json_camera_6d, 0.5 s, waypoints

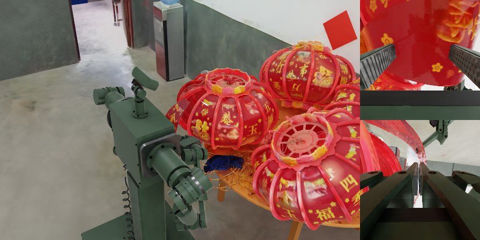R -13 96 1873, -36 -18 91, -89 36 -28, 1. L 0 118 1999, 59 -78 -18, -68 -36 -64, 85. Base. Head 0 34. Camera 1298, 0 -83 -56
{"right": {"position": [-0.013, 0.096, 1.873], "rotation": [0.279, 0.914, 0.296, -0.888, 0.363, -0.281], "gripper": 0.001}, "left": {"position": [0.000, 0.118, 1.999], "rotation": [-0.437, -0.506, 0.744, -0.677, -0.360, -0.642], "gripper": 0.085}, "base": [0.000, 0.000, 0.000], "head": [0.000, 0.589]}

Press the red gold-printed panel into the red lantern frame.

{"right": {"position": [-0.014, 0.100, 1.875], "rotation": [0.279, 0.914, 0.296, -0.888, 0.363, -0.281], "gripper": 0.000}, "left": {"position": [-0.001, 0.123, 2.001], "rotation": [-0.437, -0.500, 0.748, -0.680, -0.362, -0.638], "gripper": 0.085}, "base": [0.000, 0.000, 0.000], "head": [0.000, 0.588]}
